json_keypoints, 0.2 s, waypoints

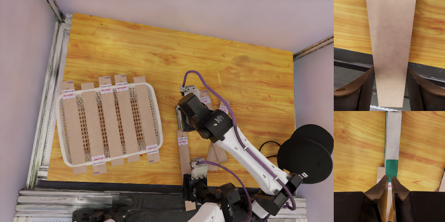R 355 -23 86, 25 5 -97, 20 -98 0, 4. L 89 -43 30, 20 11 -97, 7 -99 -10, 43. Camera 302 198 827, 13 -19 -97, -2 -98 19
{"right": {"points": [324.6, -29.7, 202.0, 352.2, -11.4, 86.0, 357.2, -35.2, 86.0]}, "left": {"points": [64.9, -56.0, 146.7, 90.9, -74.2, 26.8, 86.7, -11.6, 32.9]}}

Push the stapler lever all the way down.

{"right": {"points": [324.6, -31.3, 191.2, 352.3, -13.2, 75.2, 357.2, -37.0, 75.2]}, "left": {"points": [85.3, -56.5, 148.9, 110.4, -54.5, 31.2, 109.1, -34.2, 33.0]}}
